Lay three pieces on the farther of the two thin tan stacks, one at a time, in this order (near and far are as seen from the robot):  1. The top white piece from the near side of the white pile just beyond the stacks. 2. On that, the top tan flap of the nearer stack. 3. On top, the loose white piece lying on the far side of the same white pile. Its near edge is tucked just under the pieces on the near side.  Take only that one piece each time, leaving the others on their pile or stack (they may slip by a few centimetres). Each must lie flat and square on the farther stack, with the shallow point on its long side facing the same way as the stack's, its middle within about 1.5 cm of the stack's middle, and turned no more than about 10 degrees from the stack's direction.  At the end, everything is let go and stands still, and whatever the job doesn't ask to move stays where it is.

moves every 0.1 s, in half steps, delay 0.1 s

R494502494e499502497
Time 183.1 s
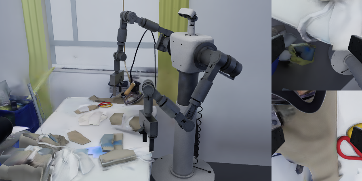C520 R462700781500600501462501407094e481543776 L516698575501600500469501595094e570671588

R476500479502494501500e500506489 L504504501
R456502450501488503500e501512479 L504504501
R442504424501484503500e501520468
R435504404501480503500e501528462
R430500388502478505500e503532456
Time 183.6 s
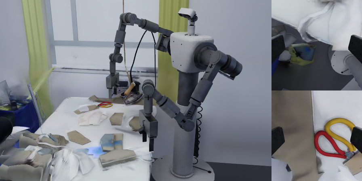C520 R450701763497600500472500404094e481548770 L516698575501600500469501595094e570671587

R430494375502478505500e504536453
R437486369502478505500e507538451
R445480370502480505500e509538450
R454476375501482504500e511538453
R465472385501484504500e513534458
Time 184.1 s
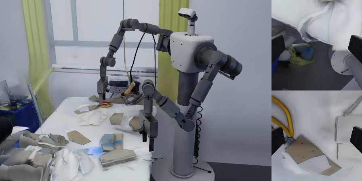C520 R435698730493600500490499401094e482557758 L516698575501600500469501595094e570671587

R474470401501488504500e513530464
R482472421501492504500e511524470
R487476447501494503500e509518480
R491484471e504510489
R494492494e501502496
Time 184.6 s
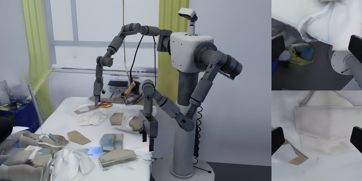C520 R430692708490600499498499400094e485564750 L516698575501600500469501595094e570671587

R496496505
R495496507
R494496506
R494496504
R496496505
R496496505
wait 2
R498506510499498502479
R499514521499500502479
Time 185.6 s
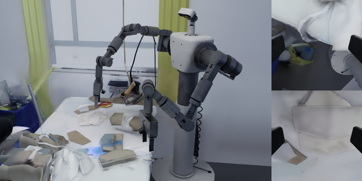C520 R430692708490600499500499400080e484565750 L516698575501600500469501595094e570671587

R500514523500500500494
R496512524e480502525
R496514522e479504529
R498514523
R498508516
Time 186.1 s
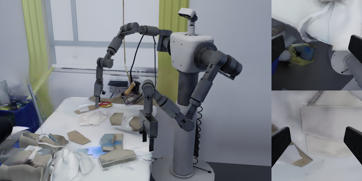C520 R430696714490600500500500400075e482565754 L516698575501600500469501595094e570671587

R498512512500502500474
R499520515500502500474e482512521
R498520518500500500492e480514527
R498522518
R498522518
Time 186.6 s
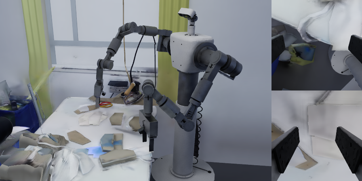C520 R429700718490599500499499400050e478566758 L516698575501600500469501595094e570671587

R500522517
R498514510
R501516504500502500482e486516516
R501522504500502500482e483522517
R501526504500500500495
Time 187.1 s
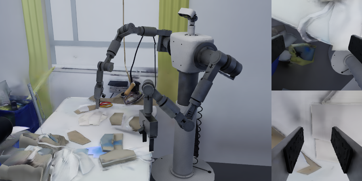C520 R428705720489599499499499400036e476569761 L516698575501600500469501595094e570671587

R499524504
R501522503
R499518502
R499516502e489520513
R499516502e488520517
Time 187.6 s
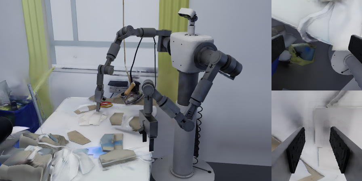C520 R429711721490599499499499400034e474574761 L516698575501600500469501595094e570671587

R499510502
R501508503
R500510500
R500506500
R500502500500500500467
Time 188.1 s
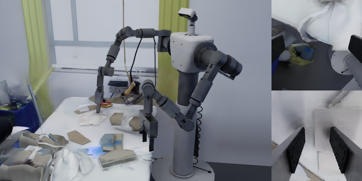C520 R429713722490599499499499400034e473577763 L516698575501600500469501595094e570671587

R500500500500500500467e494506511
R500500500500500500487e494506511
R499500502500500500493
R500500500500500500493
R500500500500500500493
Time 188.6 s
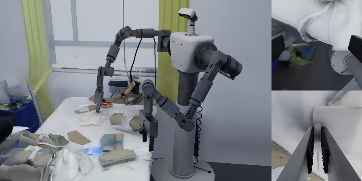C520 R428713722489599499499499400009e472577764 L516698575501600500469501595094e570671587

R500488500
R500476500
R498472499
R498476499
R500488500
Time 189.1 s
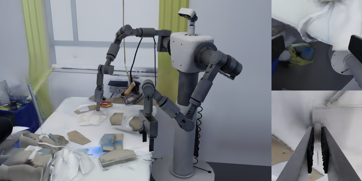C520 R428710722489599499499499400009e473575765 L516698575501600500469501595094e570671587

Re494502511
Re495504509
hold
hold
hold
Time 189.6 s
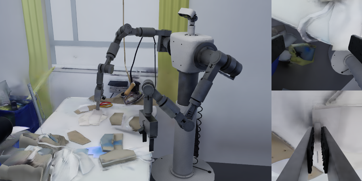C520 R428708721489599499499499400009e472574766 L516698575501600500469501595094e570671587

R501490492
R502480484
R502480482
R502480482
R502478482
R502478482e499500504
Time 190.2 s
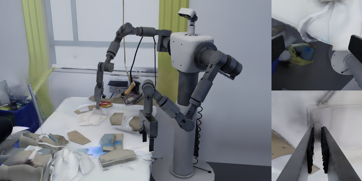C520 R429703718490599500498499400009e473572765 L516698575501600500469501595094e570671587

R500480481e498502506
R501484485
R500484487
R502480482
R502478482
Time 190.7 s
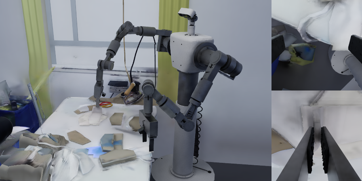C520 R429699714490599500498499400009e474571765 L516698575501600500469501595094e570671587

R502480482e499504502
R500480481e497506503
R503480480
R502480482
R500484487
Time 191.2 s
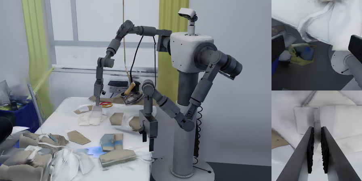C520 R430694709490599500498499400009e475571764 L516698575501600500469501595094e570671587

R501484485
R502480484
R502478482e500506500
R500478481e497508501
R502480482
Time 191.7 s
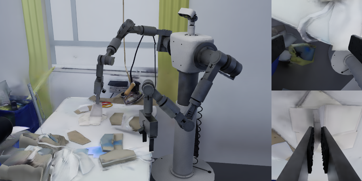C520 R431687703490599499499499400009e476570761 L516698575501600500469501595094e570671587

R502480484
R500478483
R501484485
R501484485
R502480484e499510497
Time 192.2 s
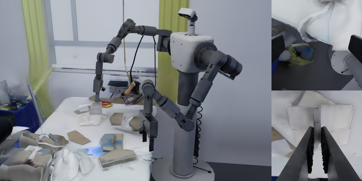C520 R431683700490599499498499400009e477570760 L516698575501600500469501595094e570671587

R502478482e499510497
R500478481
R500480483
R502478482
R502478482
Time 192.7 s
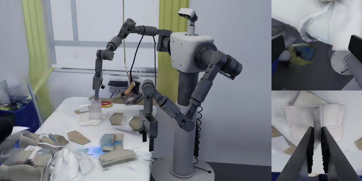C520 R431677695490599499498499400009e478571758 L516698575501600500469501595094e570671587

R502484488
R503484486e499512496
R502482482e501516492
R503482480
R503482480
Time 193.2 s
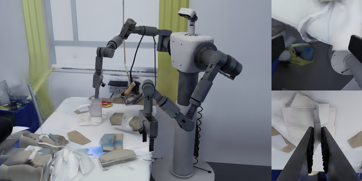C520 R431672690489599499498499400008e480572754 L516698575501600500469501595094e570671587

R503480480
R505482481
R505482481
R504486484
R511490487e497506501
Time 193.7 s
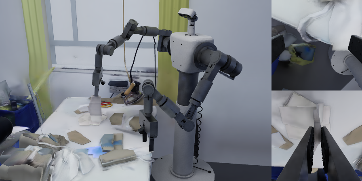C520 R432667686489599499498499400008e483572750 L516698575501600500469501595094e570671587

R518490485498500499493e495500509
R521490482
R519490488497502501493
R520486486e497490509
R518486485498500499493
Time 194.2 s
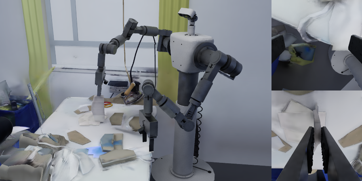C520 R438665681490599498498498400008e484572750 L516698575501600500469501595094e570671587

R518488485
R512492490498500499493
R512496490e495498507
R518500485497500501493
R521500484
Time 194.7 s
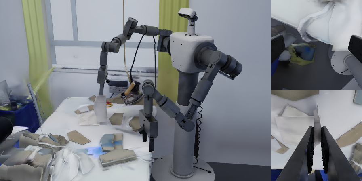C520 R442662678490599496498496400008e484571749 L516698575501600500469501595094e570671587

R521498484498502499493
R521500482
R521500482497500501493
R521500482e494506504
R515498488e494512504
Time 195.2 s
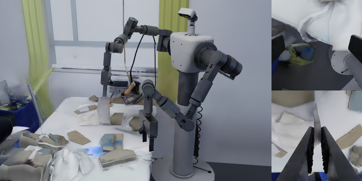C520 R448662673490599494497494400008e485571749 L516698575501600500469501595094e570671587

R517504489498502499493
R518506485
R519506483
R519506483497500501493
R521508482e496514501
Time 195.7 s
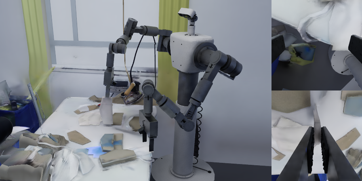C520 R453663670490599494496493400008e485572748 L516698575501600500469501595094e570671587

R521506484498502499493e497518497
R521508484
R515506488
R515496488
R516488486
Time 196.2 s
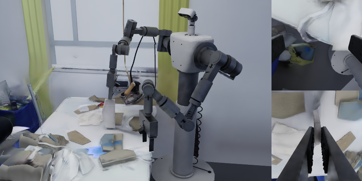C520 R458665665490599492496491400008e486575746 L516698575501600500469501595094e570671587

R518484485e504504495
R518484485e504506495
R518484485
R518486485
R518486485
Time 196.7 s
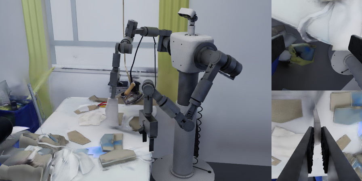C520 R463661661490599492496491400008e488575743 L516698575501600500469501595094e570671587

R515488488
R506494494e497508501
Re494510504
hold
hold
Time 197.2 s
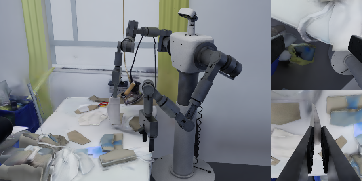C520 R466659659490599492496491400008e490575741 L516698575501600500469501595094e570671587

hold
hold
hold
hold
hold
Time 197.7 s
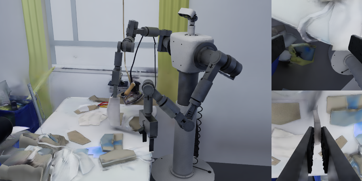C520 R466659659490599492496491400008e490575741 L516698575501600500469501595094e570671587

hold
hold
hold
hold
hold
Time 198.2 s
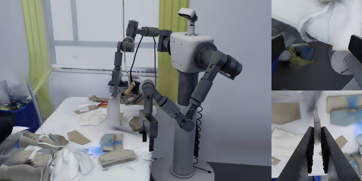C520 R466659659490599492496491400008e490575741 L516698575501600500469501595094e570671587

hold
hold
hold
hold
hold
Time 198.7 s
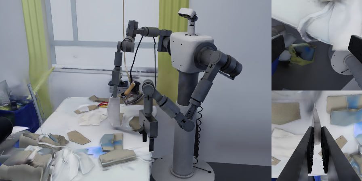C520 R466659659490599492496491400008e490575741 L516698575501600500469501595094e570671587

hold
hold
hold
hold
hold
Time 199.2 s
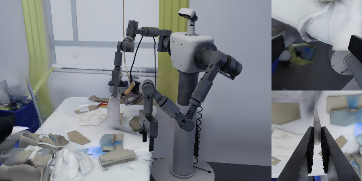C520 R466659659490599492496491400008e490575741 L516698575501600500469501595094e570671587

hold
hold
hold
hold
hold
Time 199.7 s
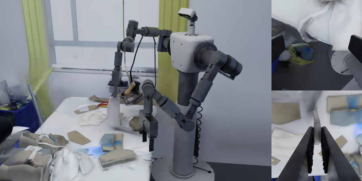C520 R466659659490599492496491400008e490575741 L516698575501600500469501595094e570671587

hold
hold
hold
hold
hold
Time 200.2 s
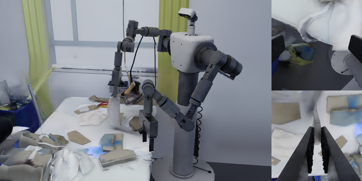C520 R466659659490599492496491400008e490576741 L516698575501600500469501595094e570671587

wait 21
R499512502
R501524504
R501526504
R499522502
R500520511
R500518517e477520522
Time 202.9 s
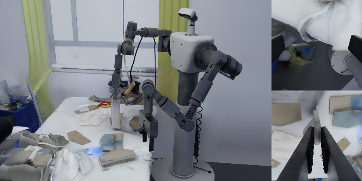C520 R466664660490599492496492400008e488578743 L516698575501600500469501595094e570671587

R498516518e478522520
R501514522
R501508526
R499506527502500501493
R499506527
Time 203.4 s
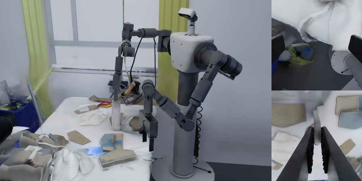C520 R466668667490599493496492400008e482581749 L516698575501600500469501595094e570671587

R501506526
R498506523503500499493e485512518
R499510521e486518514
R501516522
R499518521
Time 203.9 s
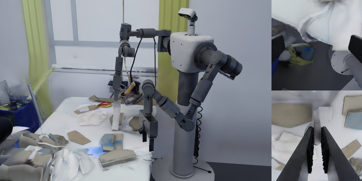C520 R466670672490599494496493400008e478582754 L516698575501600500469501595094e570671587

R499518521
R501518522502500501493
R499518521
R499518521
R498514516
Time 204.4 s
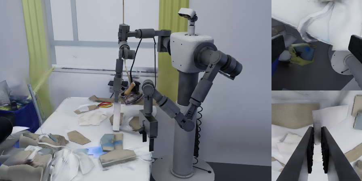C520 R466675678490599495496495400008e475584759 L516698575501600500469501595094e570671587

R500514517
R501516520502500501493
R499518521e491518512
R501518522e490520516
R501518520503500499493
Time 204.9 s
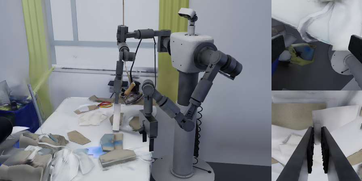C520 R466680684489599495496495400008e472587763 L516698575501600500469501595094e570671587

R500518519
R501518522
R500514517
R498512516
R500516519
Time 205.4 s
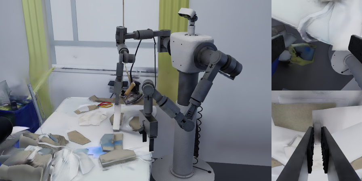C520 R466684689490599497496497400008e470589767 L516698575501600500469501595094e570671587

R501518522
R501518522502500501493
R501518522
R501518522
R499518521503500499493
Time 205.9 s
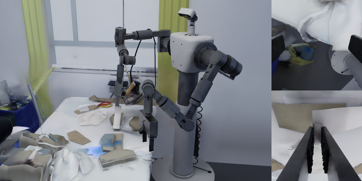C520 R467688694489599498496497400008e469591771 L516698575501600500469501595094e570671587

R498514516
R501514515
R500516519
R501518522
R501518522
